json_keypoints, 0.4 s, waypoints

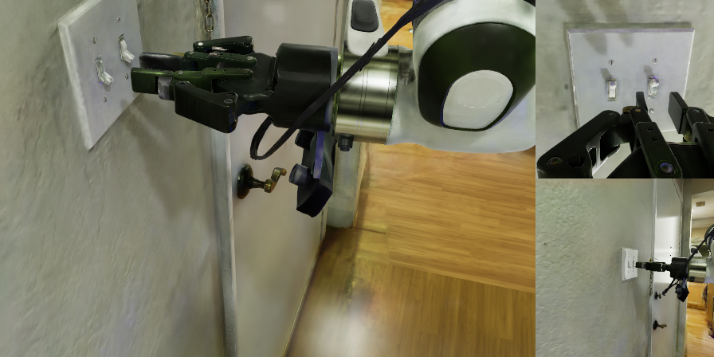R 652 23 498, 95 32 4, -32 95 1, 28. Camera 340 442 770, 33 -72 -61, -91 -42 0
{"arm": {"points": [538.6, -14.7, 493.6, 659.9, 0.7, 498.3, 644.7, 45.9, 498.7]}}

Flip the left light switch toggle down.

{"arm": {"points": [492.8, -27.2, 506.1, 623.4, -37.4, 511.9, 588.4, 62.4, 511.7]}}
